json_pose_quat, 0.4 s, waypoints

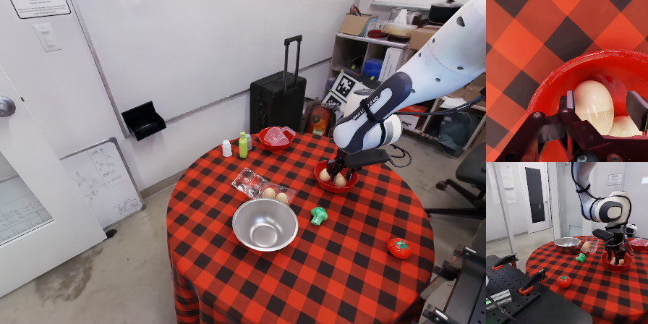R 578 -231 45, 0 0 -100, 56 83 0, 56. Camera 305 489 699, 58 -52 -63, -68 -73 -4
{"arm": {"position": [0.578, -0.231, 0.045], "rotation": [0.000, 0.296, 0.955, 0.002], "gripper": 0.056}}

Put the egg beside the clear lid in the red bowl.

{"arm": {"position": [0.589, -0.213, 0.096], "rotation": [-0.001, 0.265, 0.964, 0.013]}}
